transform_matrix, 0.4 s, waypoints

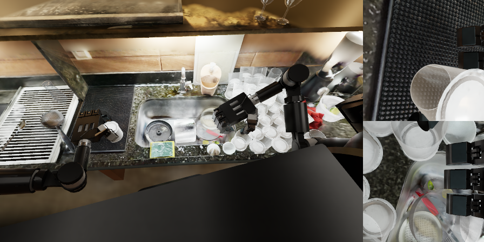R 339 -367 98, -6 -42 -91, -55 -74 38, 33, tips -112 -66 130, -102 -104 130, -78 -122 129, -56 -142 123. L 497 236 67, -5 -15 -99, 82 55 -13, 56, tips -107 55 138, -132 141 131, -94 144 134, -66 158 127. Base. Head -14 57. Camera 40 -17 767, 53 -13 -84, -24 -97 0
right matrix: 0.833 -0.549 -0.062 0.339 -0.522 -0.744 -0.418 -0.367 0.183 0.381 -0.906 0.098; gripper: 0.033; thumb: -0.112 -0.066 0.130; index: -0.102 -0.104 0.130; middle: -0.078 -0.122 0.129; ring: -0.056 -0.142 0.123
left matrix: -0.564 0.824 -0.052 0.497 0.820 0.551 -0.155 0.236 -0.099 -0.130 -0.987 0.067; gripper: 0.056; thumb: -0.107 0.055 0.138; index: -0.132 0.141 0.131; middle: -0.094 0.144 0.134; ring: -0.066 0.158 0.127
base: 0.000 0.000 0.000
head: -0.248 1.000

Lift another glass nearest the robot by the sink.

right matrix: 0.833 -0.549 -0.062 0.339 -0.522 -0.744 -0.418 -0.367 0.183 0.381 -0.906 0.075; gripper: 0.032; middle: -0.079 -0.122 0.129; ring: -0.056 -0.141 0.123
left matrix: -0.564 0.824 -0.057 0.497 0.820 0.551 -0.155 0.237 -0.096 -0.134 -0.986 0.068; gripper: 0.055; index: -0.132 0.141 0.132; middle: -0.093 0.143 0.134
base: 0.000 0.000 -0.001
head: -0.244 0.983
